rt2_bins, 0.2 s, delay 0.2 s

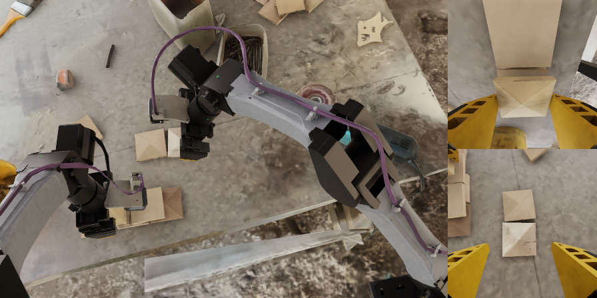R 410 96 52, 8 54 -84, 99 -11 2, 93. L 271 277 41, 1 1 -100, -100 0 -1, 67. Camera -7 -7 849, 41 3 -91, -17 -98 -11

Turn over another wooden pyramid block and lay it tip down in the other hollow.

0 128 128 124 129 127 128 0 128 128 128 128 128 128 183
